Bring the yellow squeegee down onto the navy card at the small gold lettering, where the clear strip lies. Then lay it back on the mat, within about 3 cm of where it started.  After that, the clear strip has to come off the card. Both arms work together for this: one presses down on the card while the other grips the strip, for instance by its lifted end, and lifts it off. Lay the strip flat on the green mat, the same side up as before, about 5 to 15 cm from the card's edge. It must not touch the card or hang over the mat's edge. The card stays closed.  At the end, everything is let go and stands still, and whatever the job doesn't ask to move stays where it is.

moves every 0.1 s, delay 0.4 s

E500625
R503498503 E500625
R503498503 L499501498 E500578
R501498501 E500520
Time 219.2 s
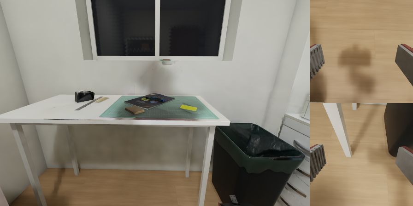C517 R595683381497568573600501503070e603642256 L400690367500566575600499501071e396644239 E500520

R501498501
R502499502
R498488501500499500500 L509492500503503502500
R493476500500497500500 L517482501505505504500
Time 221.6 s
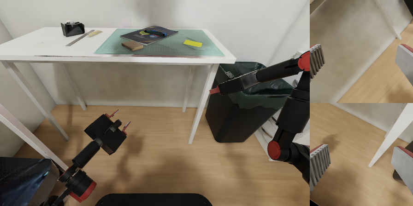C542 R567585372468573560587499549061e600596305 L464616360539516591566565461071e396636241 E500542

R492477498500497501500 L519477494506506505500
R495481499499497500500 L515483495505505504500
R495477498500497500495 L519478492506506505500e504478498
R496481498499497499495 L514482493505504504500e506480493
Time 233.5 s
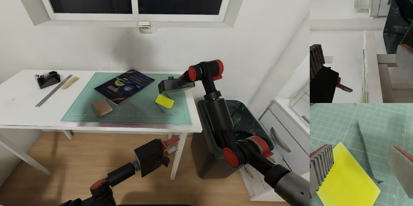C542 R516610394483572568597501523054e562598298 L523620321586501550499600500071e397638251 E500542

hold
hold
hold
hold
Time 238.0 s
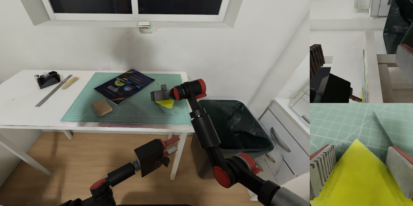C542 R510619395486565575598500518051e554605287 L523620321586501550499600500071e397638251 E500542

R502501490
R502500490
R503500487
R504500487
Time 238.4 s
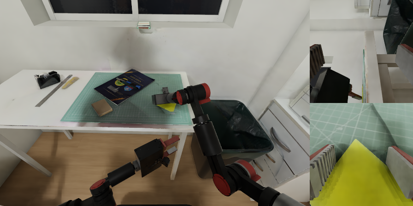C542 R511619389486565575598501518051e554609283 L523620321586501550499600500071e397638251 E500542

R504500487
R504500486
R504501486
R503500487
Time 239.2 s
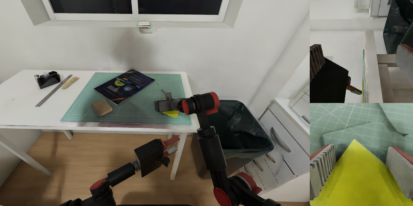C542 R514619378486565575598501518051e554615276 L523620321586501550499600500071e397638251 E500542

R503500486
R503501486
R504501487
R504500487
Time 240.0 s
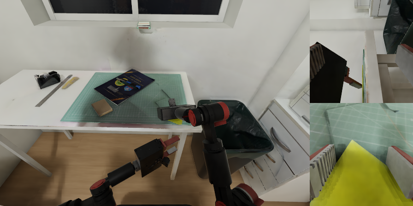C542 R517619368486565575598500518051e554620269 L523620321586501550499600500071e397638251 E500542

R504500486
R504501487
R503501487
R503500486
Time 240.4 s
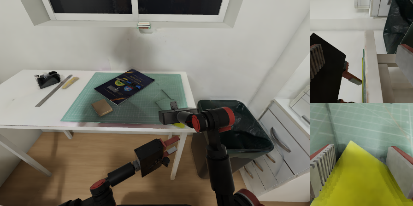C542 R519619362486565575598500518051e555622265 L523620321586501550499600500071e397638251 E500542

R503501489
R503489496500499500500
R504477499500498500500
R512466500501496501500
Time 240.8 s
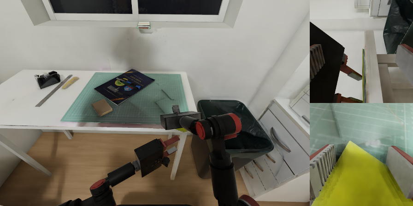C542 R520619357486565575598500518051e555624262 L523620321586501550499600500071e397638251 E500542

R519459501501494501500
R527459502501493501500
R532462502501492501500
R531471502501493500500
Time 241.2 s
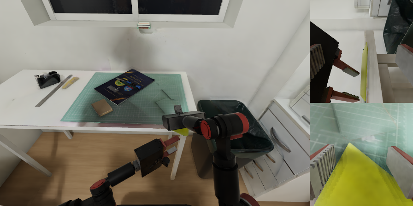C542 R523615354485566574598499521051e555623265 L523620321586501550499600500071e397638251 E500542

R528477502501494500500
R515487501500496500500
R503496501
hold
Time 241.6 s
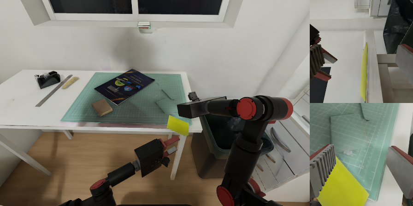C542 R534599355476565572595500532051e557616277 L523620321586501550499600500071e397638251 E500542

hold
hold
L505500503501501500500
L510501506501502500500
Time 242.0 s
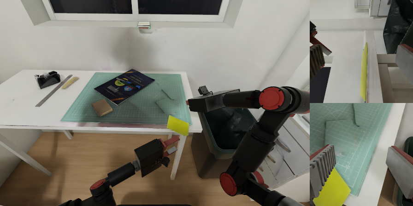C542 R541594355473565571594500535051e560613283 L523620321586501550499600500071e397637251 E500542

L512501506500503500500
L512499507
L511500507500502500500
L511500507500503499500
L512500507
L512500507500502500500
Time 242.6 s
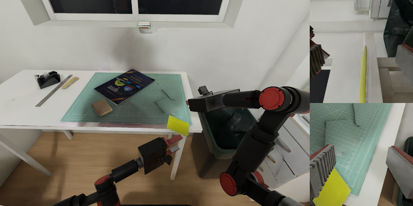C542 R541594355473565571594500535051e560613283 L526620323588500548499600500071e399637254 E500542

L512501507500503500500
L511500507
L506499510500501500478
L502499513500501500478
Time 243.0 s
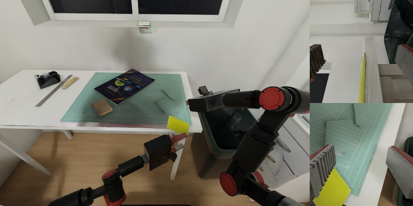C542 R541594355473565571594500535051e560613283 L532621325589500545500600500071e403636259 E500542

L501499514500500500465
L501499513500500500475
L501499507500500500460
L500499502500500500468
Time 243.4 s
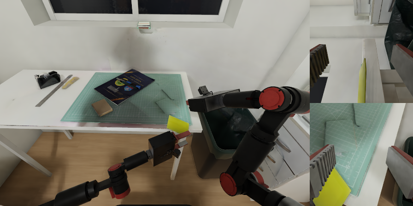C542 R541594355473565571594500535051e560613283 L535621329591500542500600500057e405634264 E500542

L500499500500500500478
L500499500500500500491
hold
hold
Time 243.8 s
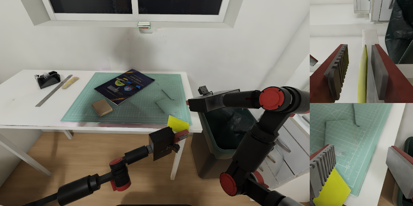C542 R541594355473565571594500535051e560613283 L535621334590500543500600501016e406632268 E500542

hold
L498487502499499501499
L497474503499499502499
L489463511498498505499
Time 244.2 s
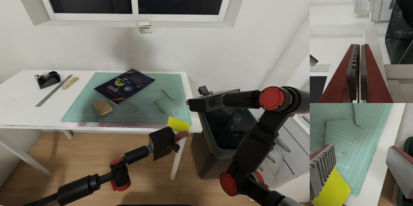C542 R541594355473565571594500535051e560613283 L535621334590500543500600501003e405632269 E500542

L482455518496497508499e488473540
L477456523496496509499
L474460524494496508499
L471463528495495510499
L469464530495495511499e492455536
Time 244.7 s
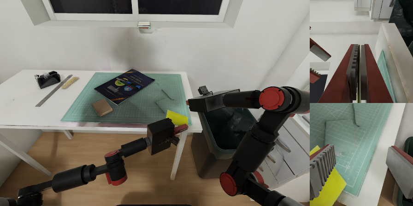C542 R541594355473565571594500535051e560613283 L532609337589507545494600497003e401625280 E500542

L473470526495496510499e499465524
L476475522495496509499
L488485512498498505499
L497495503e503498501
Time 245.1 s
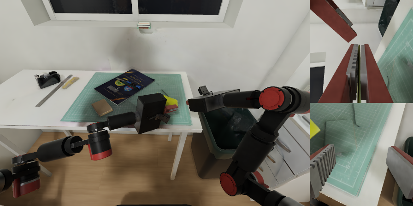C542 R541594355473565571594500535051e560613283 L520593349583523550480597488003e396608298 E500542

Le504506497
hold
hold
hold
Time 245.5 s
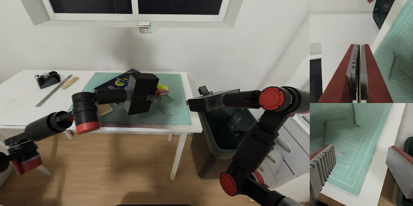C542 R541594355473565571594500535051e560613283 L512583356578534552472594482003e394596306 E500542

hold
L497501508499498500499e501499500
L488507528496492502499e503495503
L476514551493484504499e506491506
L462518567490478505499e507487507
L448521575488473505499e508484509
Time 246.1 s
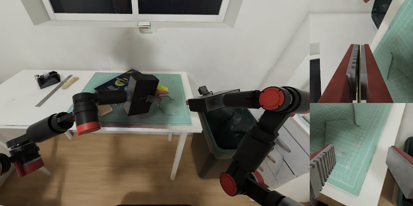C542 R541594355473565571594500535051e560613283 L512584357578534552471594482003e395597305 E500542

L437521575486469504499e509481509
L430521566485468502499e510481509
L428519552486469501499e509481508
L433518539486472501499e510482507
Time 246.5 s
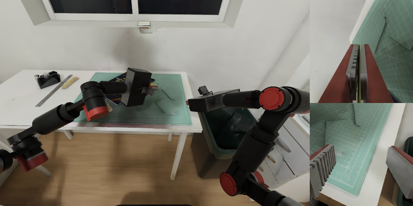C542 R541594355473565571594500535051e560613283 L499592380560546566473588461003e398593307 E500542

L442515526488476500499e509484505
L456511514491481499499e506488504
L475506506495489500499e504493502
L492501502498497500499e502497501
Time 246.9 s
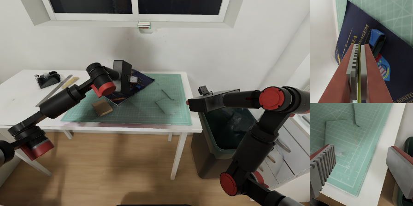C542 R541594355473565571594500535051e560613283 L468602406524564573496576435003e402585311 E500542

hold
hold
hold
hold
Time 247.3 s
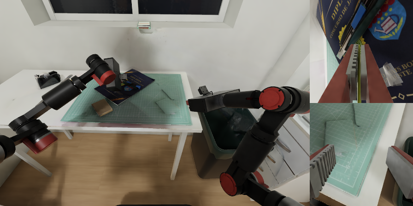C542 R541594355473565571594500535051e560613283 L452607412507572569513568428003e404581312 E500542

L500502500
L499503500
L499504500
L499504501
L499504501
L499503500e505507498
L499503500e506507497
L499504500500499500499
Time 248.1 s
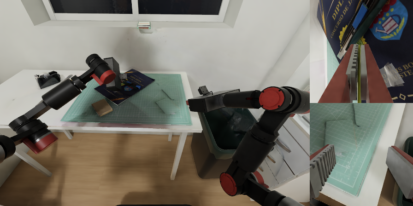C542 R541594355473565571594500535051e560613283 L452607413507572569513568428003e404581312 E500542

L500504500
L499504500
L499504500
L499504500
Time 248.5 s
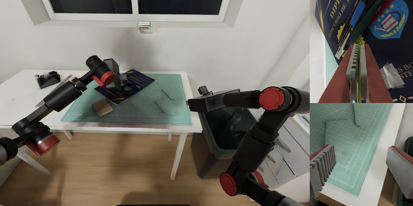C542 R541594355473565571594500535051e560613283 L452608413507572569513568428003e405583311 E500542

L499503501
L499502501
L500502500
L500503500e504505498
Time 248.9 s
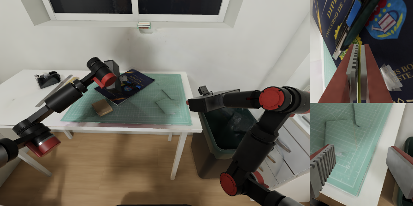C542 R541594355473565571594500535051e560613283 L452610413507572569513568428003e405584311 E500542

L500503500e505505498
L500503500
L500504500
L500500500
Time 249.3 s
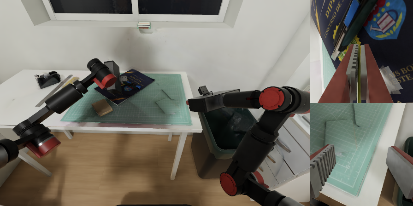C542 R541594355473565571594500535051e560613283 L452611413507572569513568428003e405585311 E500542

L500500500
hold
hold
hold
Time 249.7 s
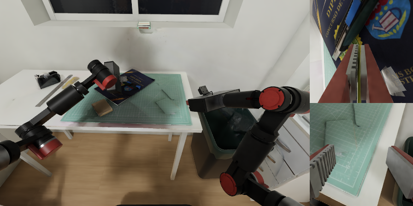C542 R541594355473565571594500535051e560613283 L451611414507571570512569429003e406587310 E500542

L500502500
L498499499504500493499
L497496498507500486499
L495496497507500484499
L494496497507500484499
L496499498504500491499
L498502499
L501491499500501499499
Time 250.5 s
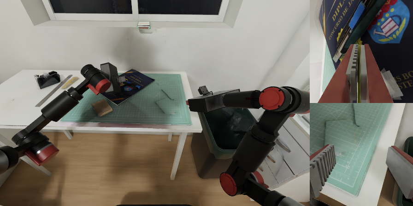C542 R541594355473565571594500535051e560613283 L451610413517565574522571433003e401593307 E500542

L503480499500503499499
L512471494501507500499
L520465490501511500499
L522472490501510500499
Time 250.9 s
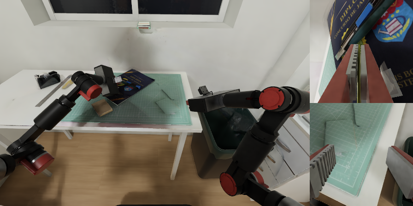C542 R541594355473565571594500535051e560613283 L450609412524559577529572437003e396599304 E500542

L521479490501509500499
L512489494500506500499
L503497499
hold
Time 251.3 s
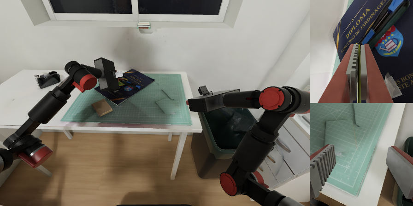C542 R541594355473565571594500535051e560613283 L455600410531559574523571434003e396594306 E500542

hold
hold
L506501498500502500499e501500500
L522506494499508501499e504497502
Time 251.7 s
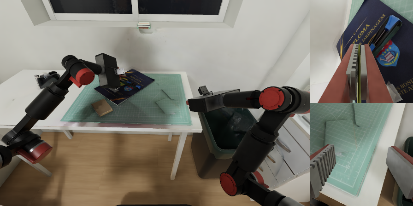C542 R541594355473565571594500535051e560613283 L460594407538558572518572433003e396591308 E500542

L542512487498516502499e508494504
L557515480499522503499e511491505
L566516473499526502499e514489506
L570516467499527501499e516487506
L569513464500526499499e517486506
L564509464501525497499e517486505
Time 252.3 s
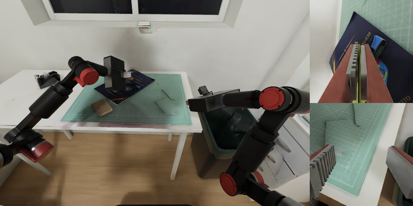C542 R541594355473565571594500535051e560613283 L473599403548560564503571430003e398589309 E500542

L556504468502522496499e517486505
L546502472502518496499e515487504
L536499478502513496499e512489503
L526498486502509496499e509491502
